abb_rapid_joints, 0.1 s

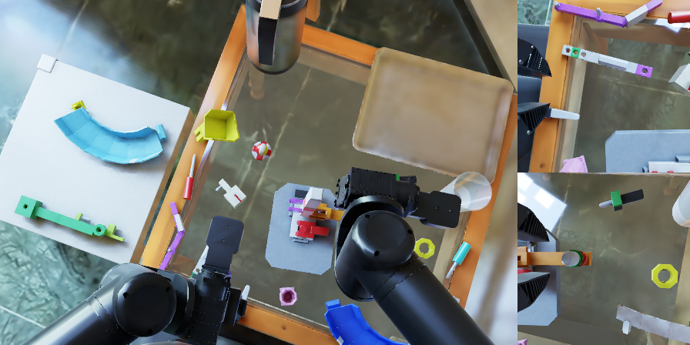R joints -21 -18 61 -81 -130 -42 -66, 334 -103 106, 1 0 -100, -99 -15 -1, 34. L joints 19 15 -31 -102 69 48 64, 125 73 86, 3 -1 -100, 8 -100 1, 29. Camera 172 16 1086, 18 6 -98, 31 -95 0
T_ROB_R: MoveAbsJ [-20.8,-17.9,61.4,-81.2,-130.3,-42.3,-65.6], vmax, fine, tool0;
T_ROB_R: g_MoveTo 33.6;
T_ROB_L: MoveAbsJ [19.1,15.4,-30.8,-102.0,68.9,48.4,64.2], vmax, fine, tool0;
T_ROB_L: g_MoveTo 29.2;

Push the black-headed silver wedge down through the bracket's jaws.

T_ROB_R: g_MoveTo 33.8;
T_ROB_L: MoveAbsJ [15.3,14.8,-35.8,-97.4,70.2,45.0,65.7], vmax, fine, tool0;
T_ROB_L: g_MoveTo 29.3;
